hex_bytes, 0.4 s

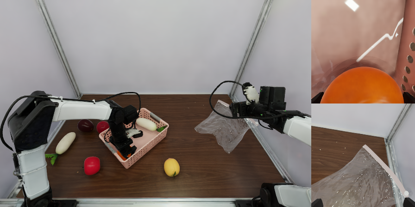R 402 444 534, 2 49 87, 99 -15 6, 95. L -144 613 394, 11 98 -16, 65 -19 -74, 94. Camera 651, 0 63 78, 100 0 0

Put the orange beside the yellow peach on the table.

8008008008008008000007FF80281A8017F67FE1B5
